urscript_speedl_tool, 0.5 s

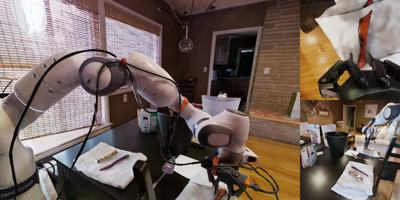R 290 488 484, -1 100 2, -71 -2 71, 45. Camera 533, 0 22 98, 100 -1 0

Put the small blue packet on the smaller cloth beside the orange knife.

speedl(in_tool([-0.001, 0.001, -0.020, 0.02, 0.01, 0.01]), a=5)
rq_move(126)
